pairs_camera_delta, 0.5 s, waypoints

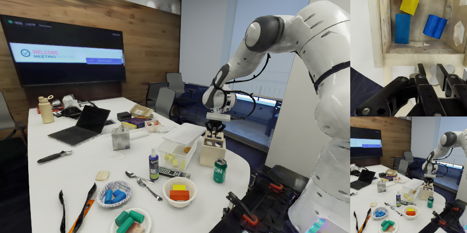R 254 125 1028, -4 93 35, -97 -13 22, 23. Camera 609, 3 -94 -34

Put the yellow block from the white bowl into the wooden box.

position x=-37 y=-25 z=-81 rotation rx=-1.2 ry=-2.9 rz=-2.2 grip=+49
